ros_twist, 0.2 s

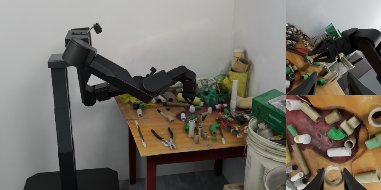R 595 -57 120, 17 38 -91, -46 -78 -42, 26. L 455 55 197, 77 -63 13, -52 -48 71, 43. Camera 84 -1758 797, 13 93 -34, 99 -14 0

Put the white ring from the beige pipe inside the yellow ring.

right_twist: {linear: {x: -0.121, y: 0.102, z: 0.040}, angular: {x: 1.05, y: 0.41, z: -0.10}}
right_gripper: {position: 0.023}
left_twist: {linear: {x: 0.000, y: 0.000, z: 0.000}, angular: {x: 0.00, y: 0.00, z: 0.00}}
left_gripper: {position: 0.044}
